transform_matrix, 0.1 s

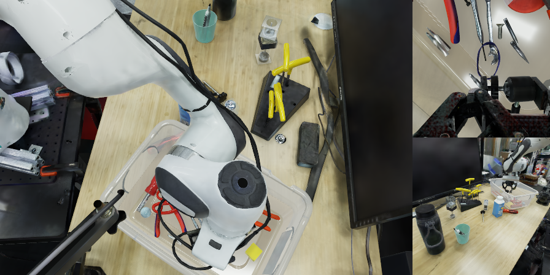R 554 -344 45, -7 -5 -100, 97 23 -8, 54. Camera 517 -466 815, 3 45 -89, 100 -6 0
matrix: -0.235 0.969 -0.073 0.554 0.971 0.231 -0.055 -0.344 -0.036 -0.084 -0.996 0.045; gripper: 0.054

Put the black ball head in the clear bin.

matrix: -0.216 0.974 -0.064 0.566 0.974 0.210 -0.089 -0.354 -0.073 -0.081 -0.994 0.024; gripper: 0.013
